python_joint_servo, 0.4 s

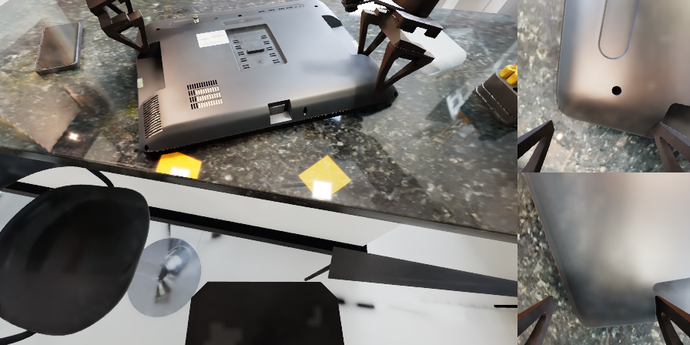R joints -99 36 111 -75 -96 56 66, 581 -174 49, -13 22 -97, 99 2 -13, 100. L joints 98 -39 -110 59 86 -42 -58, 696 274 48, 20 -15 -97, -88 -46 -11, 100. Torso joints 44. Base. Camera 218 24 308, 50 0 -87, 0 -100 0
right.servo_j([-1.731, 0.636, 1.933, -1.302, -1.684, 0.975, 1.154])
right.gripper.move(0.100)
left.servo_j([1.713, -0.675, -1.927, 1.027, 1.505, -0.733, -1.014])
left.gripper.move(0.100)
torso.move(0.044)
base.move(0.000, 0.000, 0.000)

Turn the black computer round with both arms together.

right.servo_j([-1.726, 0.659, 1.933, -1.373, -1.673, 0.956, 1.152])
right.gripper.move(0.099)
left.servo_j([1.720, -0.662, -1.911, 0.936, 1.487, -0.754, -0.975])
left.gripper.move(0.099)
base.move(0.000, 0.000, 0.008)
